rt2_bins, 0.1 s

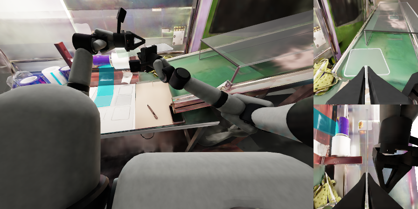R 569 143 368, 73 68 1, 0 -1 100, 3. L 623 126 409, 39 -91 -12, -92 -40 -1, 4. Base. Camera 64 58 547, 69 1 -72, 0 -100 -1

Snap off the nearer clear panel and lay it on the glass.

0 128 128 128 117 123 128 255 128 128 128 128 128 128 255 128 128 128
